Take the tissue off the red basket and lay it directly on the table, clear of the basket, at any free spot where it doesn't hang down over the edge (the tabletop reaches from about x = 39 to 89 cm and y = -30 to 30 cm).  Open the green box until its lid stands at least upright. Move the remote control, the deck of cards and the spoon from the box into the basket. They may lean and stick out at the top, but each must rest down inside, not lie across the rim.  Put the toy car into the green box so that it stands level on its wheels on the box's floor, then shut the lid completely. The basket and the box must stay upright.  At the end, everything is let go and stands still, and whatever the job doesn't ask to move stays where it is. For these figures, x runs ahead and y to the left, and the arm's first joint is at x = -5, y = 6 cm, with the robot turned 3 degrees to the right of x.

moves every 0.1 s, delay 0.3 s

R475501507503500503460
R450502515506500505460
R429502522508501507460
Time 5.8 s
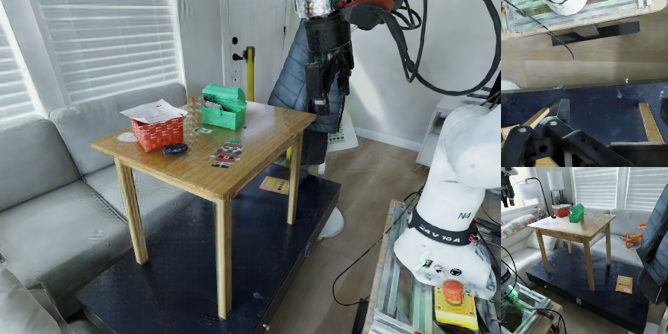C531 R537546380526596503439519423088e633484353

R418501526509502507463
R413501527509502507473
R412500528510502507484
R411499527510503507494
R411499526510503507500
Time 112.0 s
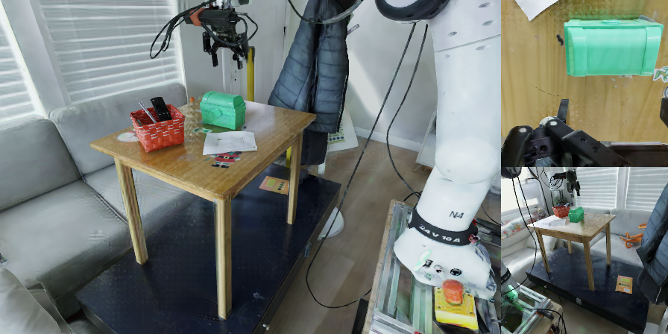C531 R478548478507599512411500546088e572494404

hold
hold
hold
hold
hold
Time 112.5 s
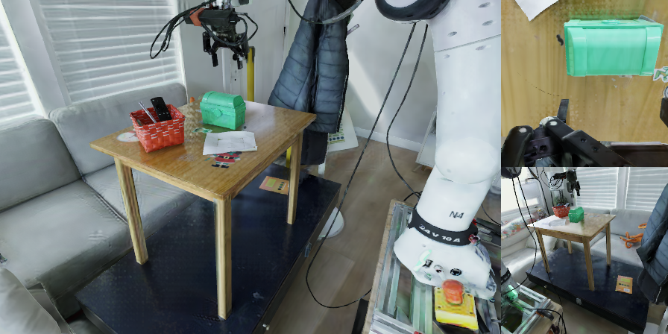C531 R478548478507599512411500546088e572494404

hold
hold
hold
hold
hold
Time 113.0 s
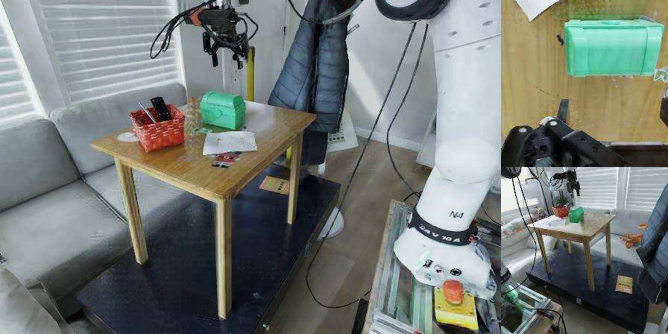C531 R478548478507599512411501546088e572494404

done
